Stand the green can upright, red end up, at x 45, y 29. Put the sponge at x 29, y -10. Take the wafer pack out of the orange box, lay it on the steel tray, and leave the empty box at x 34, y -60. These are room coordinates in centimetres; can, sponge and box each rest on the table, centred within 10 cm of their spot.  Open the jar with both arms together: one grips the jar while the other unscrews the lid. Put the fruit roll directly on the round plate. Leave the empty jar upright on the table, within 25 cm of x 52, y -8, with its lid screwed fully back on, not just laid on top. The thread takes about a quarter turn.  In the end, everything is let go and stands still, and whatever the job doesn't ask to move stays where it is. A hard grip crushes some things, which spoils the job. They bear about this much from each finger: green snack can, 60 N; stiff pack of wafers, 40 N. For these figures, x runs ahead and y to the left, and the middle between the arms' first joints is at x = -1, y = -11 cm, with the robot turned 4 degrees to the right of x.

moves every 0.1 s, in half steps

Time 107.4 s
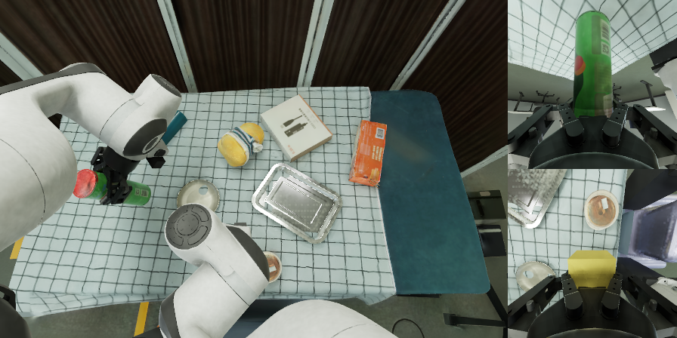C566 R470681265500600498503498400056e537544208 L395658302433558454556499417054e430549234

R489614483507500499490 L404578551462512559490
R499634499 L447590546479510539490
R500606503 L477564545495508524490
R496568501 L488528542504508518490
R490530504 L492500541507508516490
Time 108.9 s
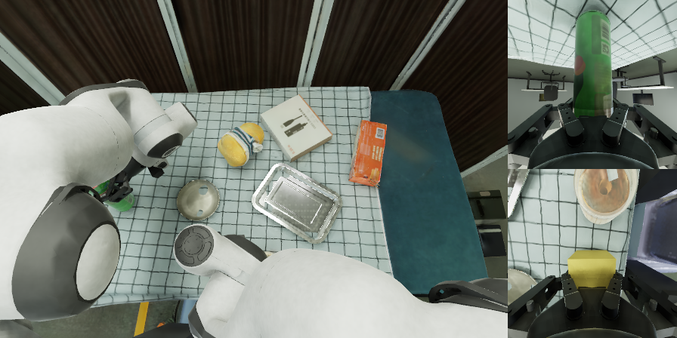C566 R469699264500600500502500400056e531550224 L385671308420535451552500415054e433563255

R504498496 L499496499
L501496499
L500496497
L500496497
L500496497
L500496497
L500496497
L500498497
L500498497
L500498497
L501498496
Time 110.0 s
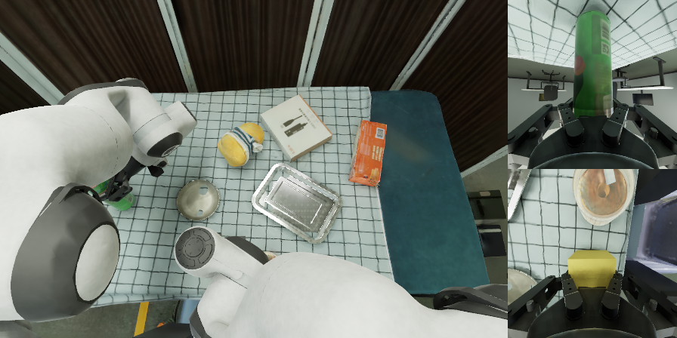C566 R469699264500600500503500400056e531549223 L385670308420535451552500415054e433563255

L501500496
L501500496
L500502494
L500502494
R499510501 L495512491
R500518503 L489522488499500501490
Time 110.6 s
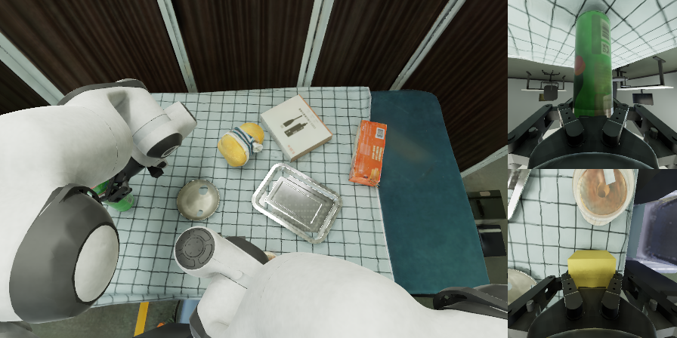C566 R469699264500600500502500400056e531549223 L385670307420535451552499415054e433563255

R500524503 L485530487
R500532503 L482538490
R499532501 L486542497
R497528500 L487542504
R496522499 L491536508
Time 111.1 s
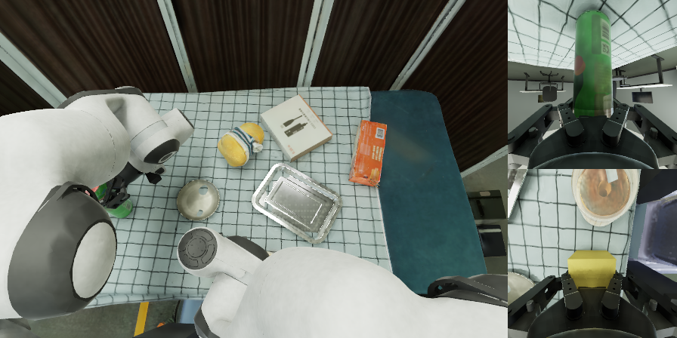C566 R470701264500600500502500400056e531550225 L383673304421534450552497415054e432563255

R494518500 L494530511504502504490
R493514501 L496524513504500504490
R493514501 L496522513506500506490
R493514501499500501529 L497520514506500506531
R494510503499500501529 L497520514507500504531
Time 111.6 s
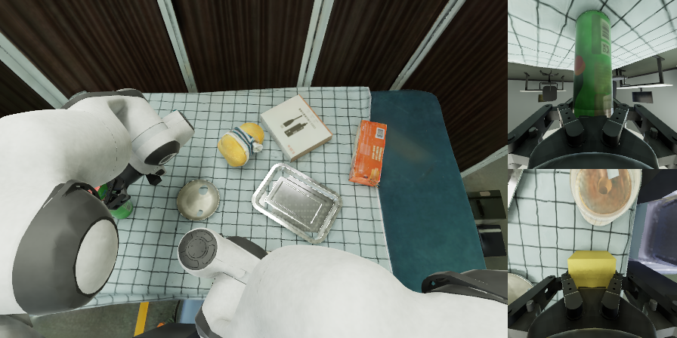C566 R470702264500600500502500400059e530551226 L383675304420534450552498415058e432564256

R496508501499500501529 L497518514506500503531
R496504501499500499523 L498514513503500503523
R499500501500500500511 L498510513501500501512
L500508508
R503496500 L499504504
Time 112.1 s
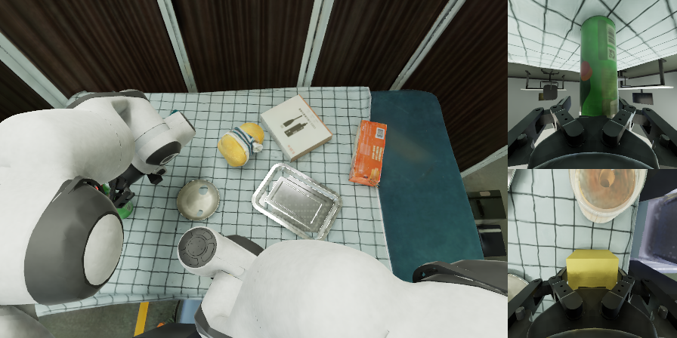C566 R469703264500600499502499400085e529552228 L382677305420533451552500415085e432566258

R503496500
R503496500
R503496500
R503496500 L501498499
R503496500 L503498497
R503496500 L503498497
R503496500
R503496500
R503496500
R503496500
R503496500
R503496500
R503496500
R503496500
R504496499
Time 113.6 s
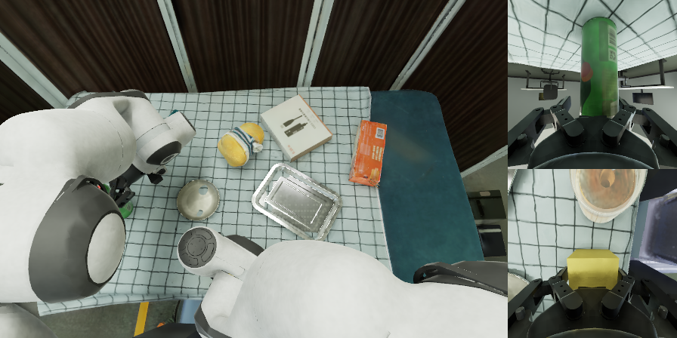C566 R468703264499600500502500400085e529552228 L382677306419533451552500415085e433566258

R504498499
R506500497
R503500497
hold
hold
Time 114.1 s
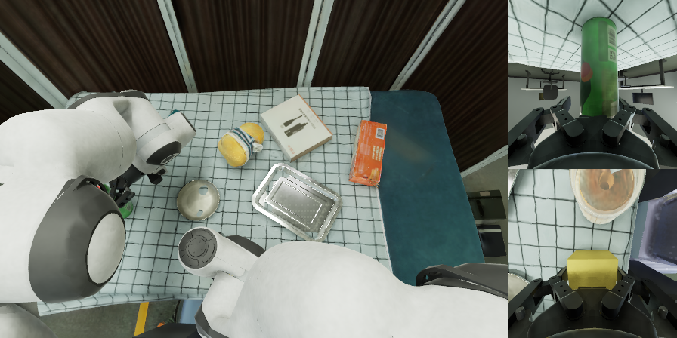C566 R469703264500600500502500400085e530551226 L382677306419533451552500415085e433566258

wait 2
R500460500 L531480518
R500420500 L560464536
R508384500 L592450550499504496500
R521362505501496501500 L614442557496506493500
R572378514503494511500 L624456531488526476500
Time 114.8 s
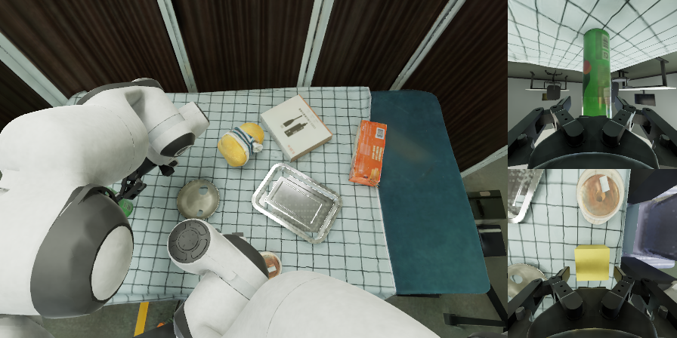C566 R468691264499600499500499400085e533546217 L392672310419535454550501413085e436565256

R618404519501494521500 L624472502481544457500
R657434524501496527500 L619486471476558446500
R678454529501496530500 L613492450476566440500
R676464527502498531500 L606492437476570437500
R666466523501496533500 L602492433476570437500
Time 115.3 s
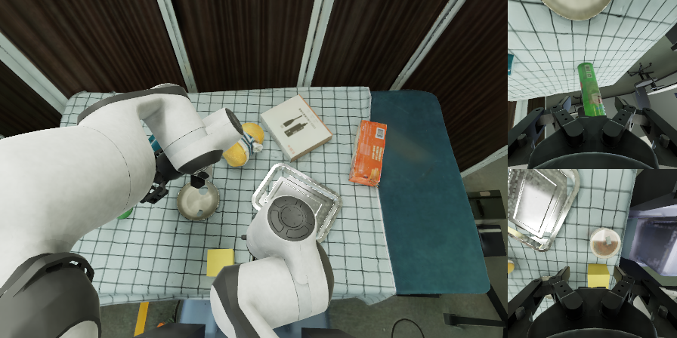C566 R497676270482598499501499400085e547541190 L418670309422559480508477403085e437552239

R657464521501496535500 L602492433477572436500
R652462523499496537500 L600490437476572437500
R654460527501496538500 L602490441477572439500
R654458530501498538500 L601490444477572439500
R646462542502498545500 L603492445478572440500
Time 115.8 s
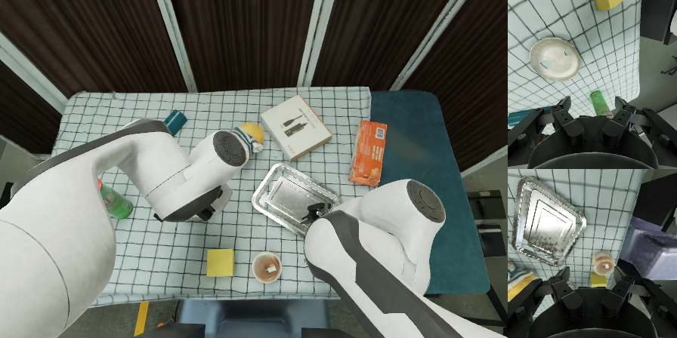C566 R526670274460592497502498400085e557542182 L440670299449586500453471416085e433543213

R642464555503496552500 L606492445480572439500
R603476584502496565500 L610494447481574440500
R569494609500498578500 L613494447481574440500
R536520629496496582500 L620506446483568445500
R523546642493494582500 L628520443485562450500
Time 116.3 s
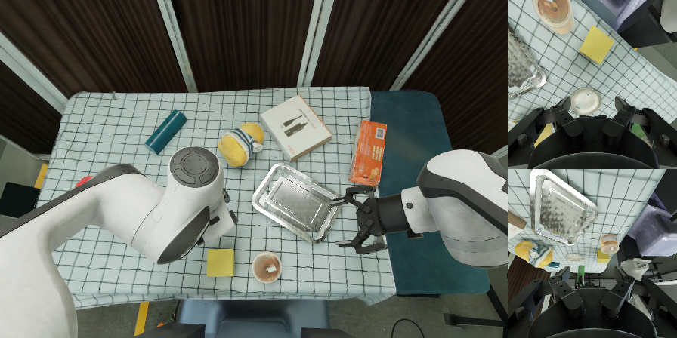C566 R539659284421561499502501400085e561543198 L462670288487599502414490450085e429541198

R514566647494492581500 L625540446489546466500
R511576647496492582500 L621556447493530479500
R511576644498492585500 L618570453496518490500
R513570640498494588500 L618582458496510496500
R514560606503498564500 L620592460494504500500
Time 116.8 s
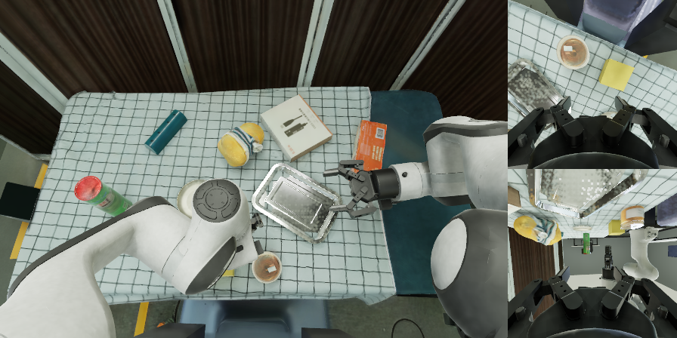C566 R538663305401512493506496400085e562560246 L483678277500600502406501465085e431541202

R517550572506500538500 L624596458494500500500
R515534544508502517500 L594572476494500500500
R512512530510504507500 L564548494494500500500
R509502527511506506500 L538526511
R510504521508506506500 L522512517
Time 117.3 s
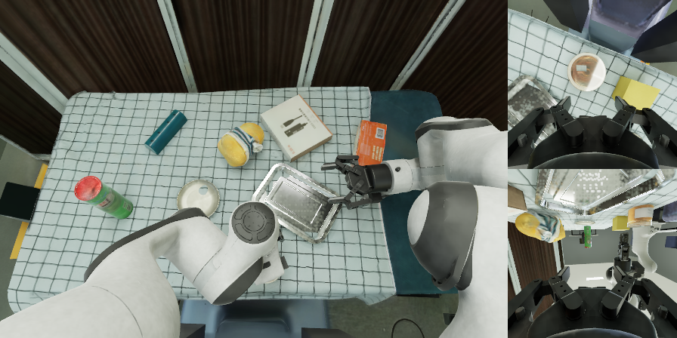C566 R539667311400502492508497400085e565572257 L494688271500600500406500466085e439543212

R507508516507506504500 L519506517
R505512509504504504500 L517506514
R504514504 L514508512
R501514501 L510510507
R499512501 L506510503
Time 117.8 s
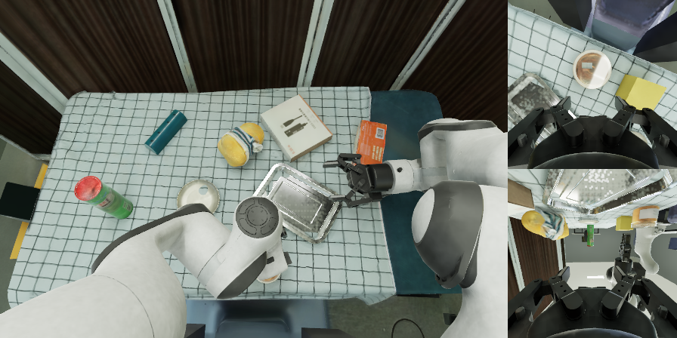C566 R540668312400500494506500400085e567573257 L496688273501600500406501465085e440543213

R499508501 L503506500
hold
L497496497
L497494497
L494494497
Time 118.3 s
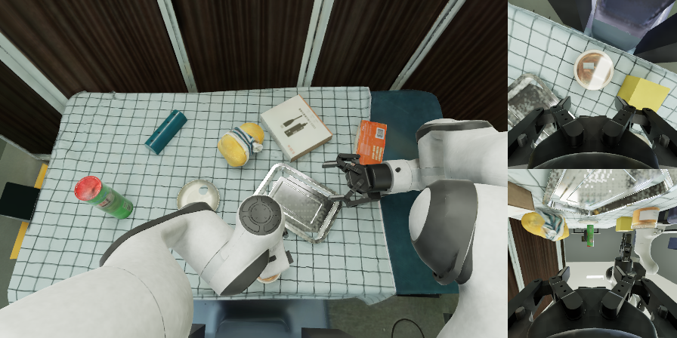C566 R540669313400500494506500400085e567574258 L497690273500600499406500465085e441544215

L496494499
L496494499
L496492499
L496492499
L497492500
L497494500
L496496499
L497500497
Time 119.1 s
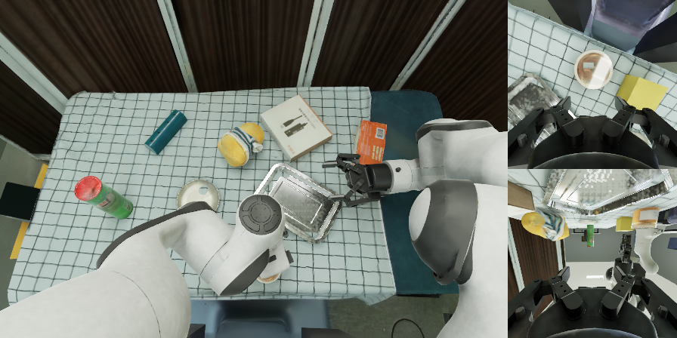C566 R540669313400500494506500400085e567574258 L497688273500600499406500465085e441544214

L497502497
L497504497
L497504497
L497502497
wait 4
L504518499
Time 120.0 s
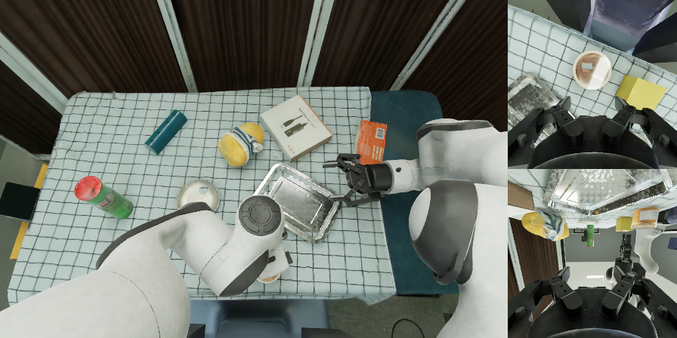C566 R540669313400500494506500400085e567574258 L496689273500600499406499465085e441544214

L507536496
L510548490
L516556485
L519550479
L523538475
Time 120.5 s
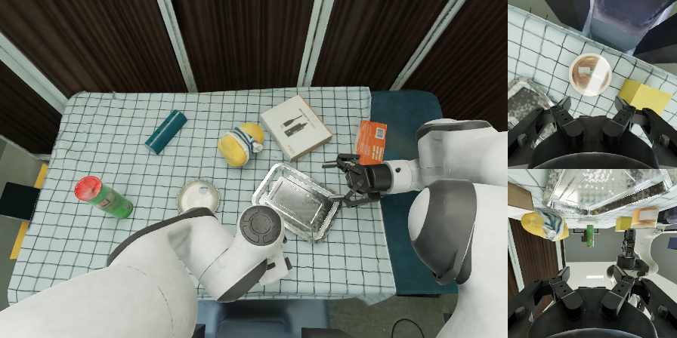C566 R540669312400500494506500400085e567574258 L496693270499600500406499465085e443544217

L526526469
L528518465
L528514462
L526512461
L522510459
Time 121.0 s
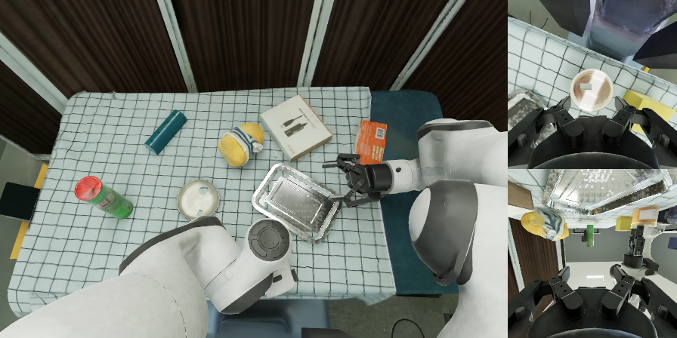C566 R540668312400500494506500400085e567574258 L499695265499600499406499465085e444545217

L521508458
L516506471
L512504483
L507500493
L506500497
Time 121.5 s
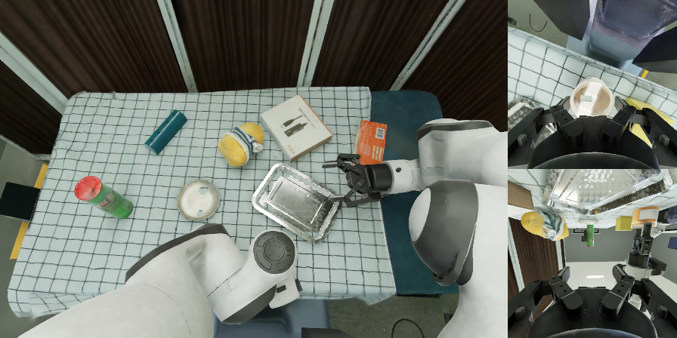C566 R539668312400500494506500400085e567573258 L501696260499600499406499466085e445545216

L506500497
L506500497
L506500497
L504500499
hold
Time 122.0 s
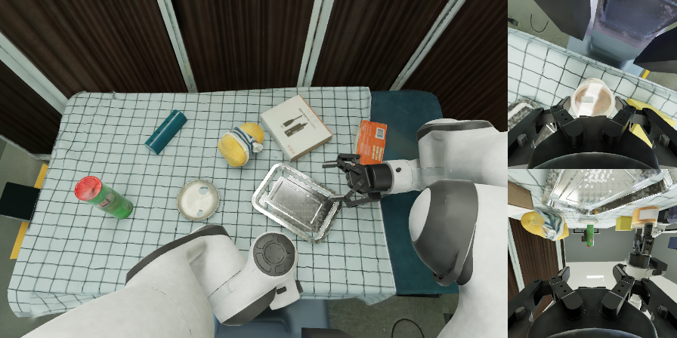C566 R539668312400500494506500400085e567573258 L502696259500600500406500466085e445545216

hold
hold
hold
L500500500499500499460
L501500499500500500460
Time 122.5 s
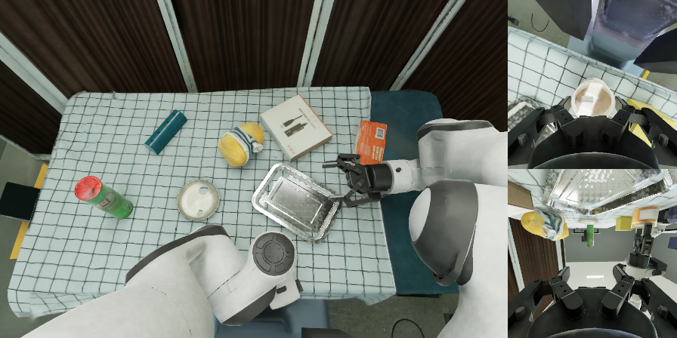C566 R539668312400500494506500400085e567573258 L502696260500600500406500465081e445545216

L501500499500502500460
L499504499499502501460
L501502501499502501460
L501502501499500501460
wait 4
L501464501
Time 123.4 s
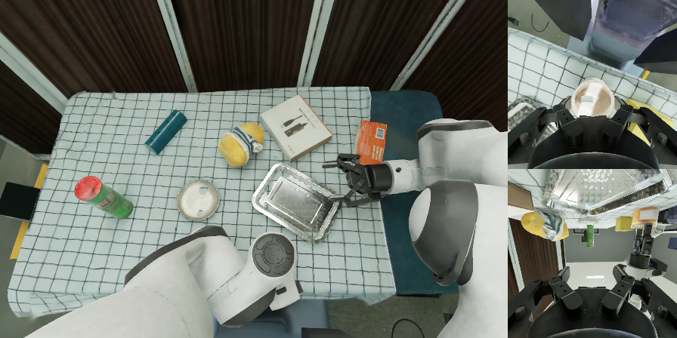C566 R540669312400500494506500400085e567573258 L501696259500600500406500465079e444544214

L501426501
L500390506
L498362507
L475360526506496497490
L451370544506488497490
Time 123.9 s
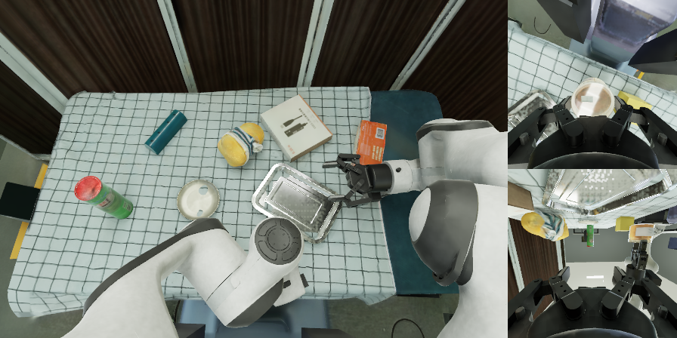C566 R540669312400500494506500400085e567573258 L501680261499600498407498463079e436542204

L419404572504480496490
L398434593503474497490
L385458605501470499490
L382470608500468500490
R465500498 L383472610500470503490
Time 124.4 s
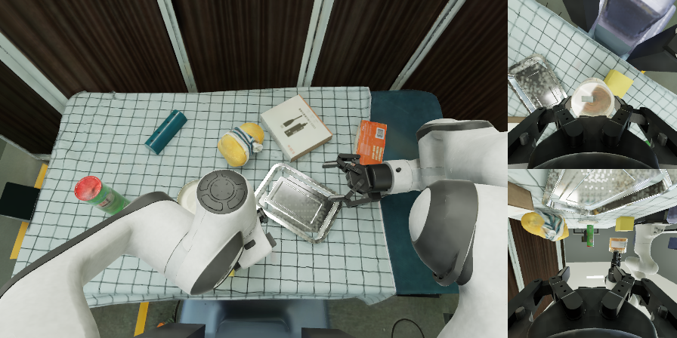C566 R539669312400500494506500400085e566573258 L483669278502600498416501446079e427541197

R429500496 L386468612501470504490
R395498495 L389466615503472506490
R376494495 L389468618503472506490
R371490496 L387474620501472507490
R374488496501506501500 L386478621500472506490
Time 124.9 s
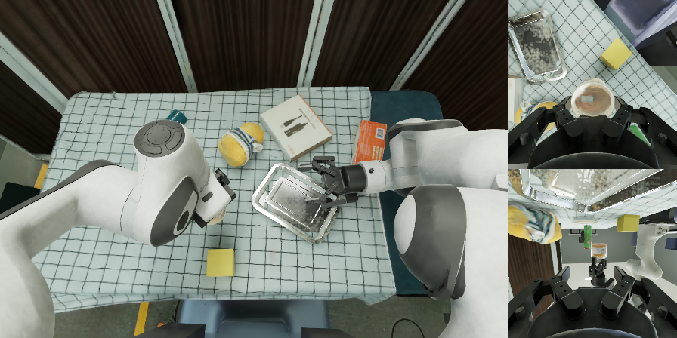C566 R521670311400501490510499400085e560571257 L463663297503600500429502430079e426541200

R381488498501508501500 L418486590498482507490
R385488496501508501500 L451494558498490507490
R387490498500508503500 L480500531498498507490
R387490498500508503500 L493500515498502507490
R385490499500508503500 L493498510500502508490
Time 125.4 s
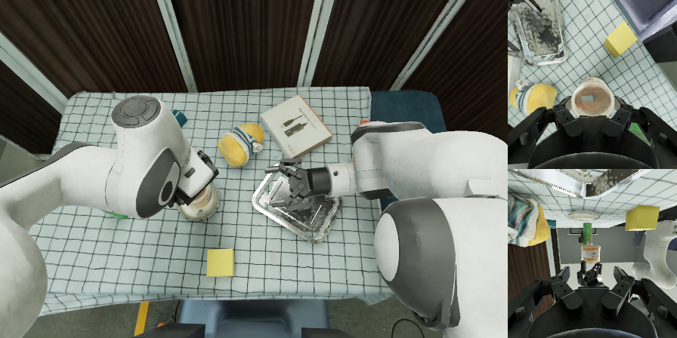C566 R498670309400501490510500400085e552567254 L455663305503600499434501425079e427541205

R385490499499508501500 L494496508501502507490
R385490499500508500500 L496496510
R385490499500508500500 L496498507
R387488501499506501500 L496500504
R387488501499506501500 L494502503
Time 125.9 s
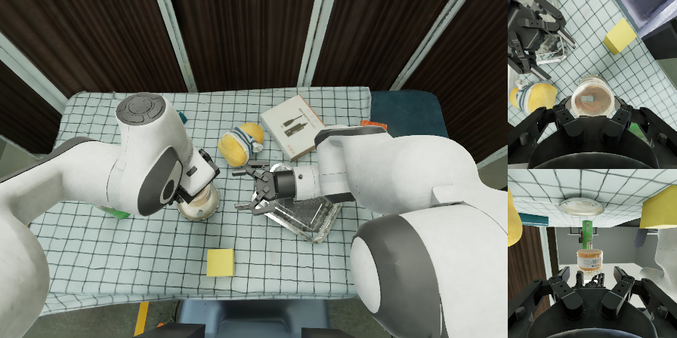C566 R478670308400501491509500400085e545566253 L455662306501600500433500426079e427541206

R424490504499506501500 L496502501
R459492506499508501500
R490492513499508501500
R504490518499508504500
R505490517499508504500
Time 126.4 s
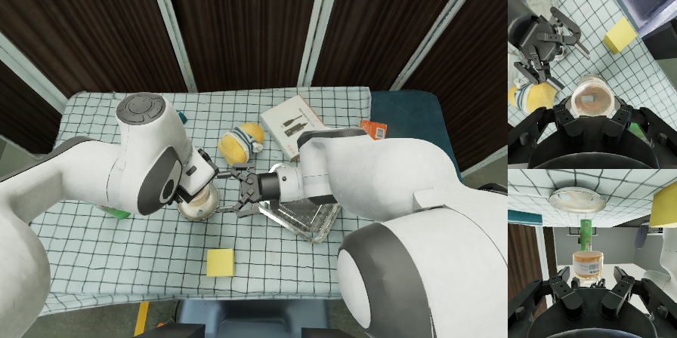C566 R468670306400502490510500400085e541565252 L454662306500600500434500425079e428541206

R504488516499508504500
R504490513499506504500
R504492507
R503494503
R501494499
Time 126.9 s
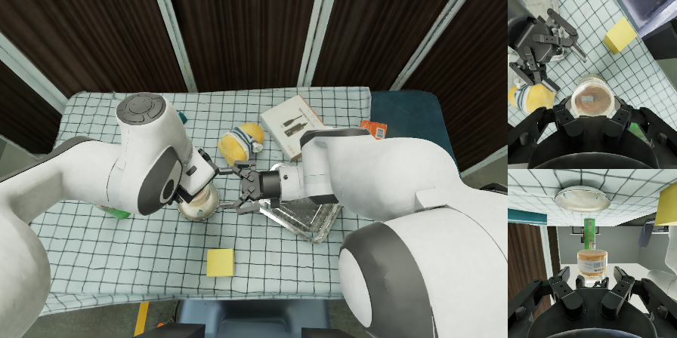C566 R468669309400501494506500400085e542565252 L454662306500600500434500425079e428541206

R500494497
R499496496
hold
hold
hold
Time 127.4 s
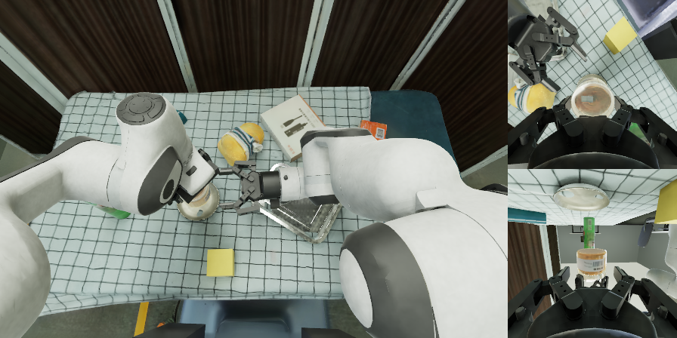C566 R468668308400500493507500400085e542565252 L454662306500600500434500425079e428541206

hold
R482502501
R465504504
R446504502
R434508500
R428514500
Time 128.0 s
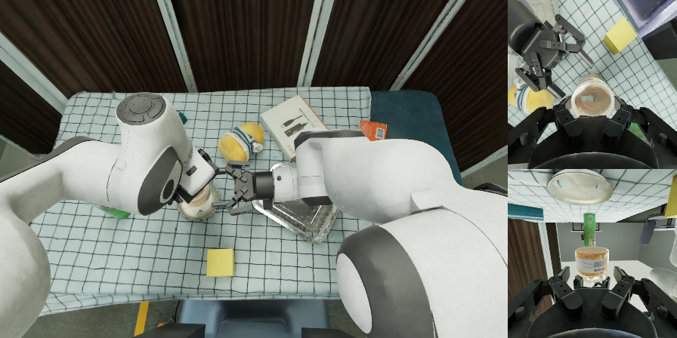C566 R463667308400497494506499400085e541565252 L454662306500600500434500425079e428541206

R425516500502498493500
R433518503502498493500
R441518505502498493500
R448518506
R452518505
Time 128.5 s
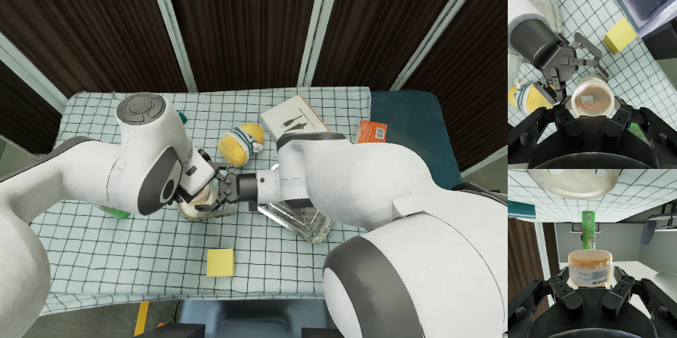C566 R453667306400498494506499400085e537565251 L454662306500600500434500425079e428541206

R462518506
R473520507
R480520508
R484520507
R484520507
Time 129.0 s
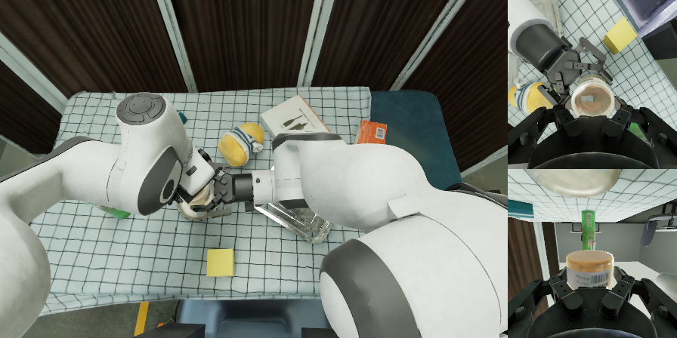C566 R451667306400499494506500400085e536565251 L454662306500600500434500425079e428541206

R484520507
R484518507500498497460
R487516507501500499460
R493514507500500500460
R497512500500498500460
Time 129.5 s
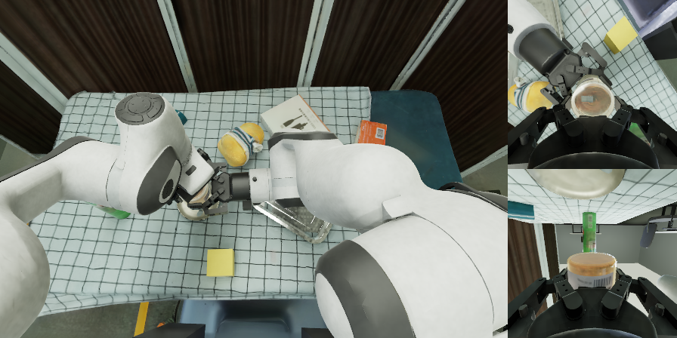C566 R449667307400500494506500400076e535566251 L454662306500600500434500425079e428541206

R497512500500500500460 L504498499
R500512500500500500460 L504498499
R500512500 L504498499
R500512500 L504498499
R500512500 L504498499
R500512500 L504498499
R500512500 L504498499
R500512500 L504498499
R500512500 L504498499
R500512500 L504498499
R500512500 L504498499
R500512500 L504498499
R500512500 L504498499
R500512500 L504498499
R500512500 L503498500500470500490
R500512500 L501498501500436500490
R500512500 L503498503500400500490
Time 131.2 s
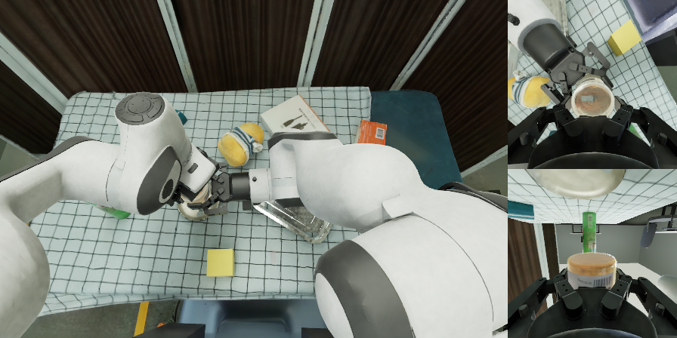C566 R449667307400500494506500400076e535566251 L454662307500600500441500419079e428541206

R500512500 L501500504500378500490
R500512500 L503500506499364499490
R500512500 L501500507499358499490
R500512500 L501500507499358499490
R500512500 L500500508500360497490
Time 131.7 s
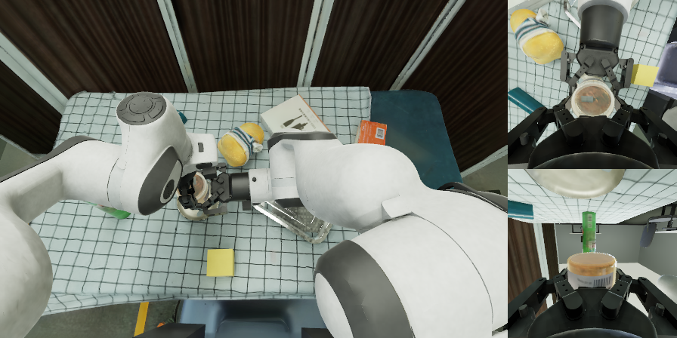C566 R449667307400500494506500400076e535566251 L454662307499600501525501403079e428541206

R501512501 L500500508500380497490
R501512501 L500500508499398496490
R501512501 L501494507499420496490
L497490506499434496490
R499492501 L493488501496444496490
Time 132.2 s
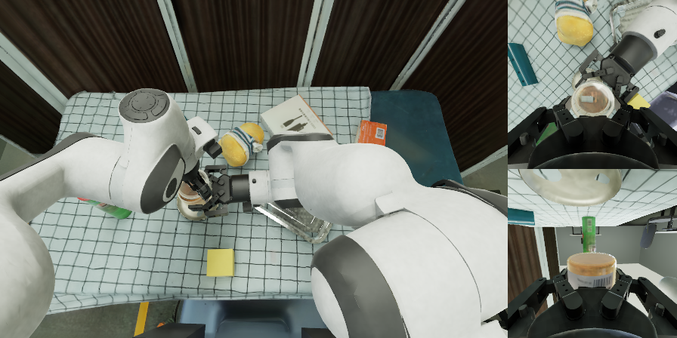C566 R449671307400501494506498400076e535567252 L455660309499600503570503429079e429541205

R500484503 L487484498494450497490
R501482501 L485480495493456496490
R503486497 L486474494493460496490
R504488496 L486472494493468496490
R506490494 L487472493493474496490
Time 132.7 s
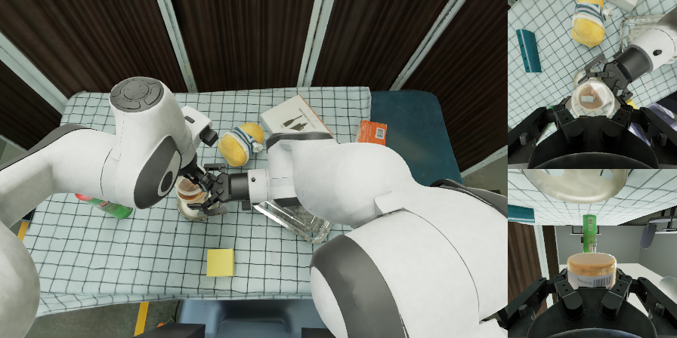C566 R448670308400501494506500400076e535568252 L455653309499600503582503443079e429541202

R506492494 L487484493493480496490
R507492496 L487496493492482497490
R507494496 L487506493492484497490
R507494496 L489512494492486497490
R506496497 L489514494492486497490
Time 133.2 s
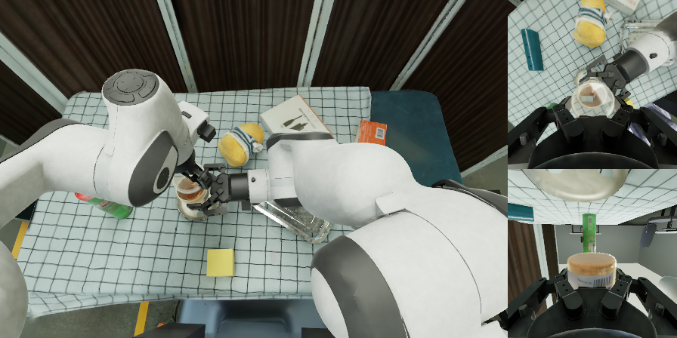C566 R448669307400500494506500400076e535567252 L455650309499600503583503444079e428541200

R506496497 L489514494492486497490
R504498499 L489514497494488497490
L494512500496492499490
L499510501
L504510501
